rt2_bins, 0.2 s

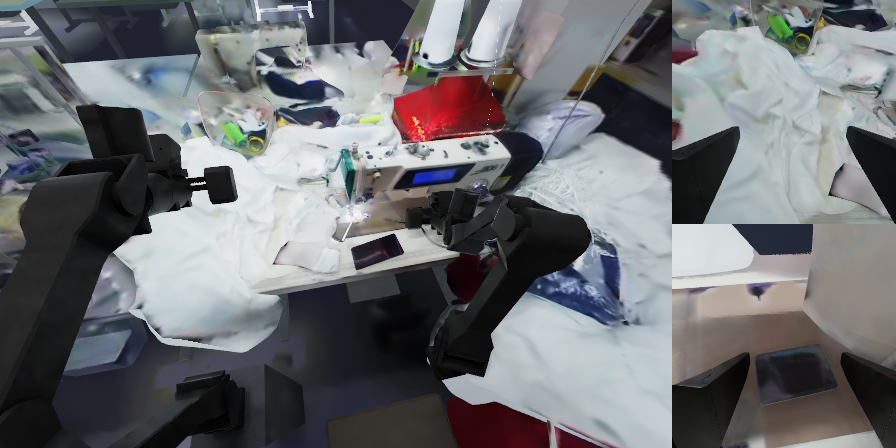R 402 -364 14, 82 -12 -56, -14 -99 1, 74. L 354 224 276, 75 -1 -66, -2 -100 0, 86. Camera -33 17 624, 58 -11 -81, -19 -98 0

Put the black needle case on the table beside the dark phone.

0 129 128 128 128 129 128 50 128 128 128 128 128 128 0
